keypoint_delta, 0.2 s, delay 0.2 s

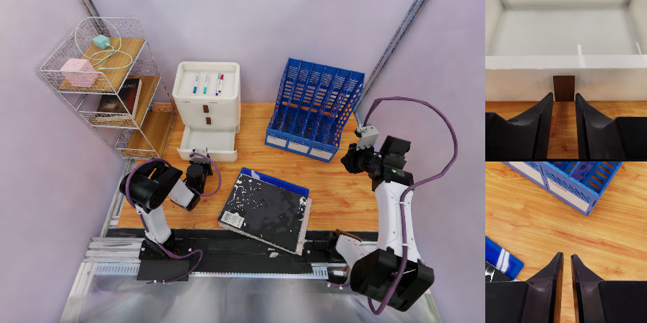R 366 664 402, -20 58 79, 97 0 24, 9. L -174 808 494, 5 19 98, 100 0 -5, 20. Camera 860, -1 86 51, 100 1 0

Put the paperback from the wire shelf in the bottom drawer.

R500500500505500501496500499 L499503498523502498478501501
